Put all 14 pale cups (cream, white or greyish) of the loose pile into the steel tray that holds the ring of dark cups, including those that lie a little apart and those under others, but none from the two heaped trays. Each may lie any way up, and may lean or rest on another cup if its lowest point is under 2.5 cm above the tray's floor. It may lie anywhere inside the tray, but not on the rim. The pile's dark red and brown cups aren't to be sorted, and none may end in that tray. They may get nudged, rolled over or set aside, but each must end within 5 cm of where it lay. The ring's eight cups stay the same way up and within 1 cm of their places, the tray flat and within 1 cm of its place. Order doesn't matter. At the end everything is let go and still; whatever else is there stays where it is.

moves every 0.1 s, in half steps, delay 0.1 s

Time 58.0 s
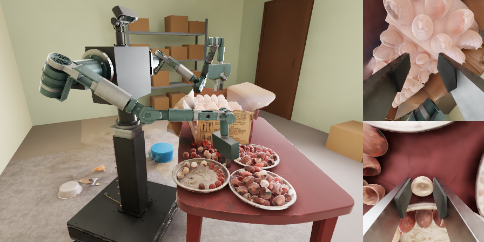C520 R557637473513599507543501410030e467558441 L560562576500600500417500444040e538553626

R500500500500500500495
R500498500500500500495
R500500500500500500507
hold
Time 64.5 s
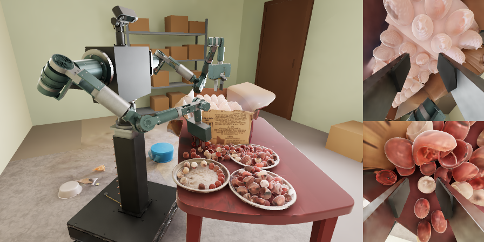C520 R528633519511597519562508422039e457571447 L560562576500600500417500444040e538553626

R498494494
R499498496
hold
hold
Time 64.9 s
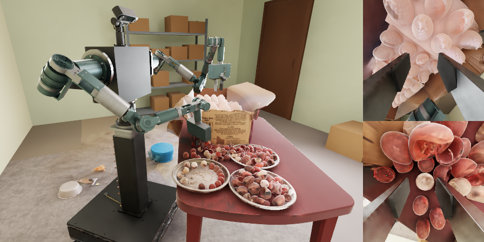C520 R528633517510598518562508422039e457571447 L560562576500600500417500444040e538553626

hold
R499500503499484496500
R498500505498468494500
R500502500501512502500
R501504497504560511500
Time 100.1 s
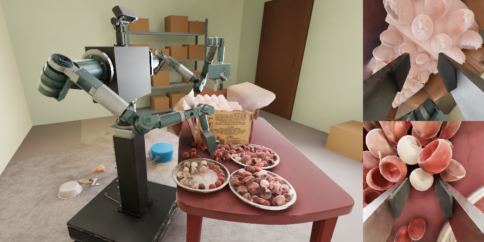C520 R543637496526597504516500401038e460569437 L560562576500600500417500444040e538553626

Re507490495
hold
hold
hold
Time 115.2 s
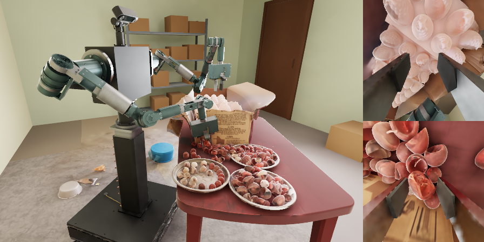C520 R538631523518596520403521488041e459567454 L560562576500600500417500444040e538553626

R502500495498500501493
R498498501501500502493
R498498501500500500493
R500502500500500500495
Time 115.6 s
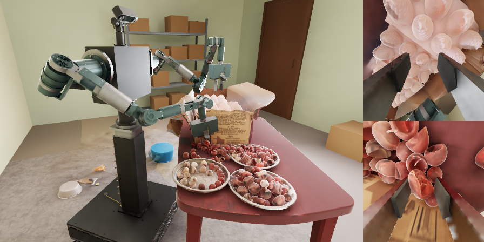C520 R538631523518596520403520488035e460566453 L560562576500600500417500444040e538553626

R500502500500500500495
R500498500500500500507
hold
hold
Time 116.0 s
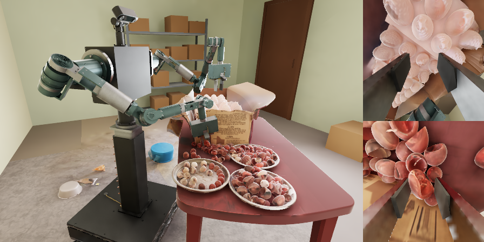C520 R538630523518596520403521488035e460566453 L560562576500600500417500444040e538553626

hold
hold
R498486501
R496472501
R494448483498500501500
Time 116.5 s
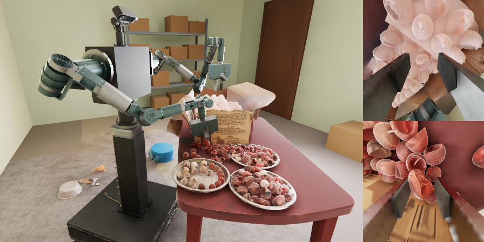C520 R538628523518596520403520488035e461565451 L560562576500600500417500444040e538553626

R487432464497500503500
R490454422486500509500
R493486389478500515500e523470453
R495524401480502514500e515482460
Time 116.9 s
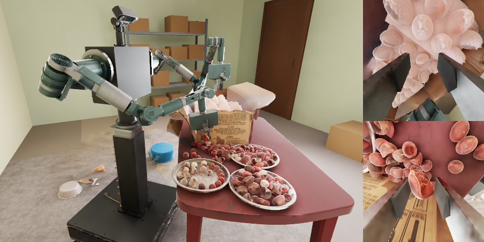C520 R535618509511599512402512487035e463563446 L560562576500600500417500444040e538553626

R499554423485502510500
R497564458492500507500
R498562488
R498544501
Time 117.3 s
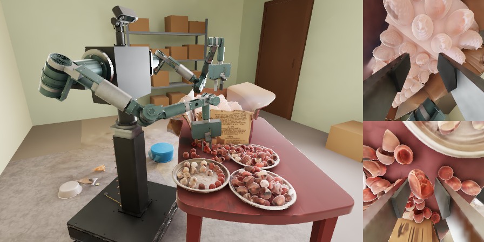C520 R535630498506600504401506487035e464562442 L560562576500600500417500444040e538553626

R498528501
R500512500
hold
hold
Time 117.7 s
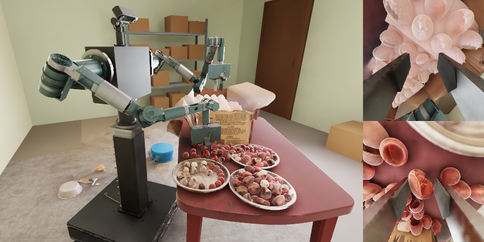C520 R534633498505600505401506487035e463563443 L560562576500600500417500444040e538553626

hold
R500500500500500500514
R500500500500500500507
R497484499
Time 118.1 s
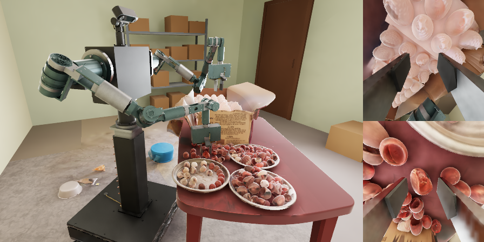C520 R534633498505600505401506487044e463563442 L560562576500600500417500444040e538553626

R497468499
R504444518511504496500
R512424538521510494500
R526454576542516493500
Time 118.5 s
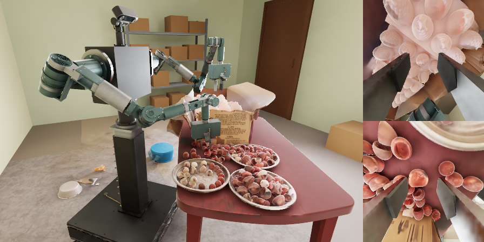C520 R535623502507599512401508490043e462565442 L560562576500600500417500444040e538553626

R538484608560522490500
R528508592549520495500
R519524570533514498500
R511524541517506500500e496504508
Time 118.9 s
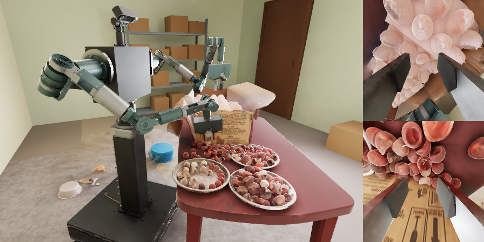C520 R542622522517588544401515508043e459569443 L560562576500600500417500444040e538553626

R503524520e505492502
R503514503
R499502503
hold
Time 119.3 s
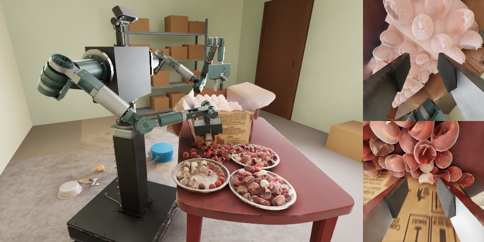C520 R542626524516587547401514509043e459570444 L560562576500600500417500444040e538553626

hold
R503506503
R505512507
R505514509
R506514511
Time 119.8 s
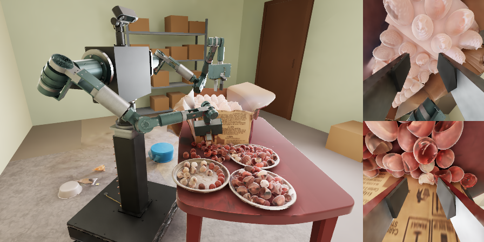C520 R543627526516587547401514509043e459569445 L560562576500600500417500444040e538553626

R502508506e510486498
R498508505e509488495
R498514505
R498514507
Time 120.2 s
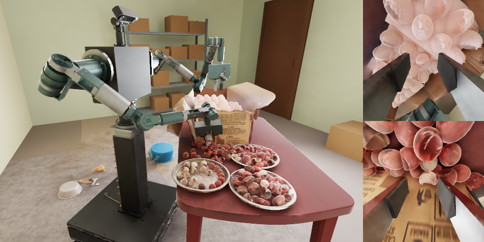C520 R544629527517587547401514509043e460568446 L560562576500600500417500444040e538553626

R496512506
R496514506
R500500500
R500500500
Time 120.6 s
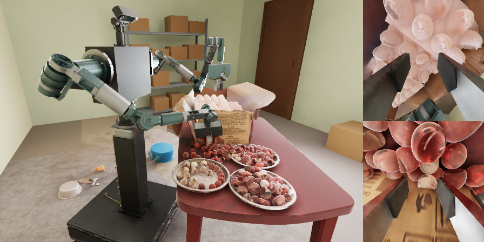C520 R543633527516588546401513509042e460568446 L560562576500600500417500444040e538553626

hold
hold
hold
R502500499497486491500
